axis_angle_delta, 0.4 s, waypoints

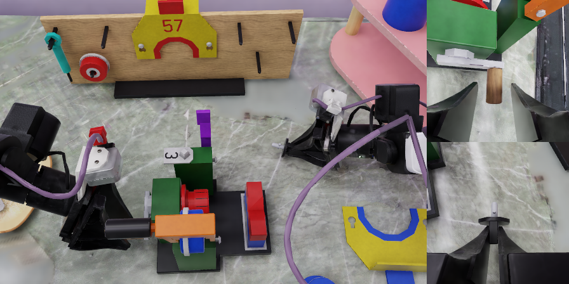R 384 -151 45, 27 90 -35, 96 -27 4, 10. L 206 131 108, -12 -87 -48, -94 -5 33, 44. Camera 5 -10 706, 51 1 -86, 1 -100 -1

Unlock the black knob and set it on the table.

right position: 0.2 0.1 -1.4; rotation: 0.56 0.75 0.34 1.8; gripper: 0.0
left position: 0.0 0.0 0.0; rotation: 0.99 0.10 0.10 0.1; gripper: 4.4
